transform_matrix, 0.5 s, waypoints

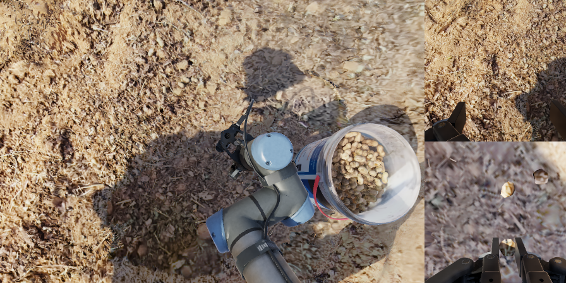R 505 -186 65, 0 0 -100, 79 -61 0, 18. L 372 338 461, 46 -1 -89, 1 -100 2, 88. Camera 456 7 868, 13 -14 -98, -2 -99 14
right matrix: 0.613 0.790 -0.001 0.505 0.790 -0.613 0.001 -0.186 0.000 -0.001 -1.000 0.065; gripper: 0.018
left matrix: 0.888 0.015 0.460 0.372 0.021 -1.000 -0.008 0.338 0.460 0.017 -0.888 0.461; gripper: 0.088

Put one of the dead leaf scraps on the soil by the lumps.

right matrix: 0.614 0.789 -0.003 0.493 0.789 -0.614 -0.001 -0.178 -0.003 -0.002 -1.000 0.037; gripper: 0.008
